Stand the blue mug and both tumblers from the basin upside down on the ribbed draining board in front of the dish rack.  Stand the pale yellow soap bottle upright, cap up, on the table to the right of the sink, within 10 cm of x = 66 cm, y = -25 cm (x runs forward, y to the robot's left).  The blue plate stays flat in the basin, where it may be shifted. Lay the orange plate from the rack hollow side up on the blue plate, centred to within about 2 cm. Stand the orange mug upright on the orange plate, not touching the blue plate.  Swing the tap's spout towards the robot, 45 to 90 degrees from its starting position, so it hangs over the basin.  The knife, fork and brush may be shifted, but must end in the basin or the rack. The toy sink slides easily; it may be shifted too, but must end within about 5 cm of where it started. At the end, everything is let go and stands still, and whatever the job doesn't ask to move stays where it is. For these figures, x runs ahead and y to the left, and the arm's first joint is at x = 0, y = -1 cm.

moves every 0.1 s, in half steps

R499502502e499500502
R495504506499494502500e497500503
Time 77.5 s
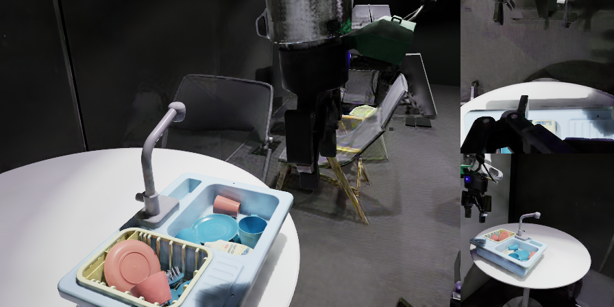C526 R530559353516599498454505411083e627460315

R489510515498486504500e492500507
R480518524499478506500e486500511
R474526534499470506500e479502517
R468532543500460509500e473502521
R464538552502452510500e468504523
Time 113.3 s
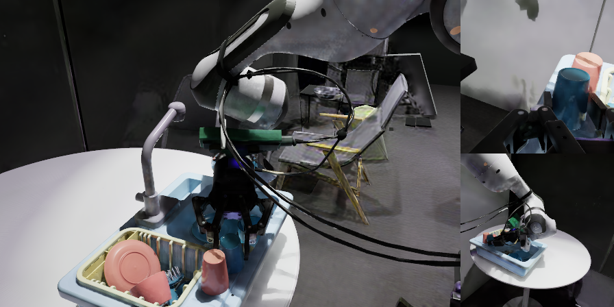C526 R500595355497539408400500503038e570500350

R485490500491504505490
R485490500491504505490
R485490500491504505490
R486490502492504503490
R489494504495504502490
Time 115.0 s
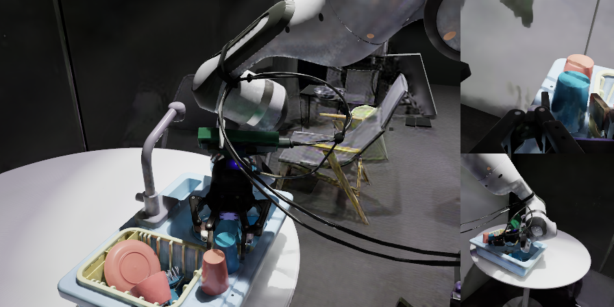C526 R498595355494535407400499506047e570502352

R498504504501500498510
R501502503
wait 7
R502496510505496502500
R503494519508492506500
R503494528517486510500
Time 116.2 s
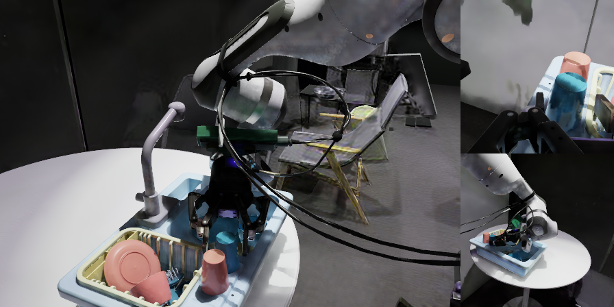C526 R498594357494537407400499506053e570502352

R508494530523480512500
R510496531529476518500
R510498531535472520500
R507500529539470524500
R504500530543468526500
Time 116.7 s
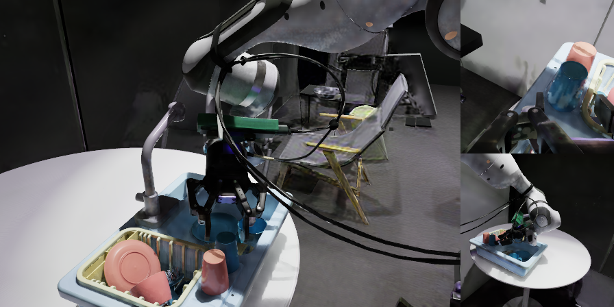C526 R499593363503551414401491492053e570500351

R502500529545466527493
R504500530545466527493
R502502529547464528491
R502506529545464527500
R503508528545464527491
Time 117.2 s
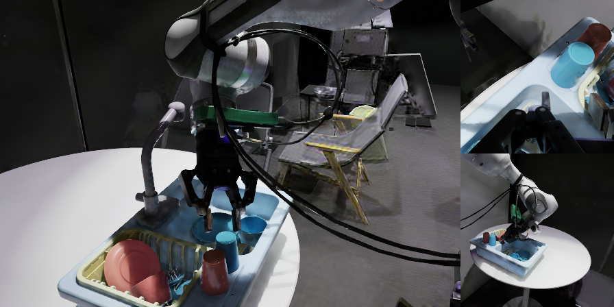C526 R497594369510572431407483469042e570495344

R504510526545462527500
R506512527543462526492
R505512524543460526500
R505512524541460525495
R502512525541460525500
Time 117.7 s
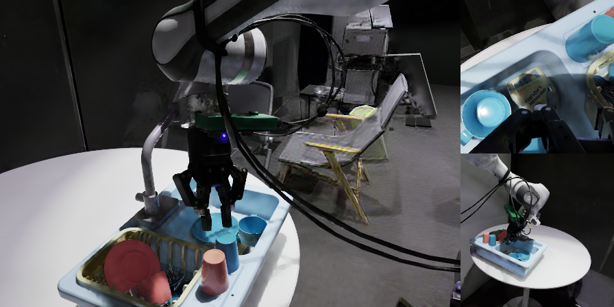C526 R494597375511588454418482446032e571490337

R500514524541458525500
R499514526541458525500
R498514523538458522500
R500512520535462520500
R501510518530466516500
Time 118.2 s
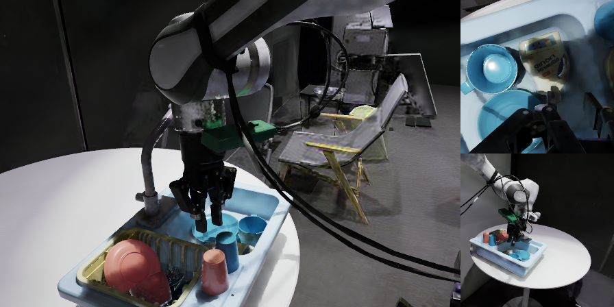C526 R491600380508597476431488429031e573487331

R502506514525470513500
R503504512521472512500
R503502512519474511500
R501502512519476511500
R502500510519476511500
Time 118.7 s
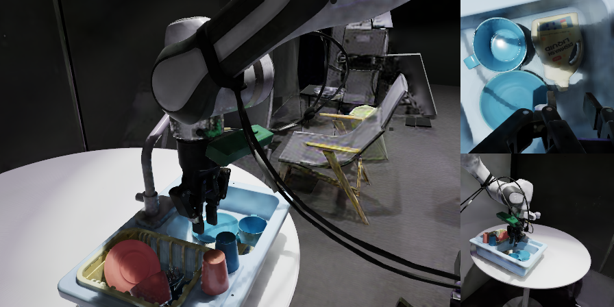C526 R488603384504599490441494420031e573486328

R505498504516480509500
R509494500510482507500
R512492497506486505500
R512490497505488504500
R512490499505488504500
